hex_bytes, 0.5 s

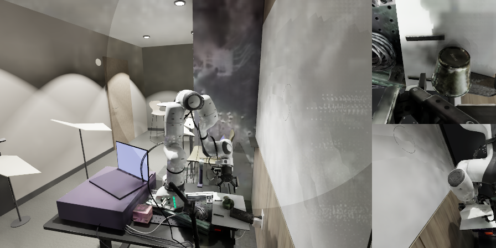R 261 679 1031, -6 82 -58, 100 4 -4, 88. Camera 798, 0 22 98, 100 0 0

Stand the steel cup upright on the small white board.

6F78007C77F9C5B7FC013
